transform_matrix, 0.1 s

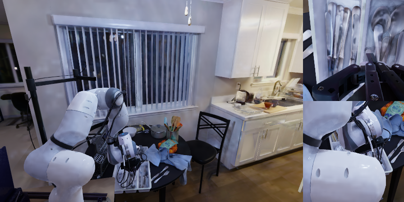R 286 413 85, 18 2 -98, -98 5 -18, 0. Camera 238 -502 926, 18 94 -29, 98 -19 0
matrix: -0.046 -0.982 0.184 0.286 -0.999 0.051 0.019 0.413 -0.028 -0.183 -0.983 0.085; gripper: 0.000

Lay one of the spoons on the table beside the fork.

matrix: -0.048 -0.982 0.183 0.284 -0.999 0.052 0.015 0.410 -0.024 -0.182 -0.983 0.085
